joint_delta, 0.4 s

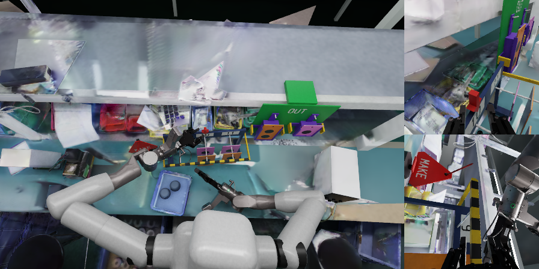R joints 53 43 -115 -111 -50 38 -37, 320 66 204, 52 82 22, -34 -4 94, 33. L joints 70 116 -51 -119 -86 -10 -1, 473 61 306, 57 -79 -21, -81 -58 -1, 33. Camera 77 54 1222, 39 -1 -92, 2 -100 2

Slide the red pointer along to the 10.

R500500500500500500500501 L448357526444543552435501
